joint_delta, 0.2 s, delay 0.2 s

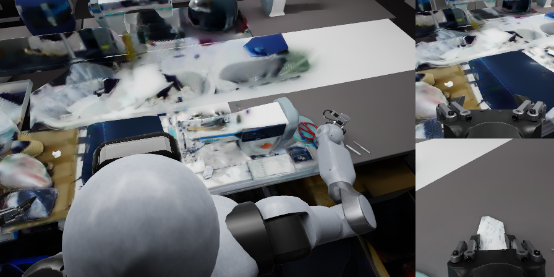R joints -55 38 33 61 73 -20 30, 471 -834 9, 45 -68 -57, -84 -55 0, 45. L joints 133 -52 -111 -122 -53 34 50, 300 451 260, 76 -32 -57, -37 -93 2, 90. Camera -77 -45 951, 55 -12 -83, -22 -98 0

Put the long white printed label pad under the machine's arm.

R451483543573535471542455
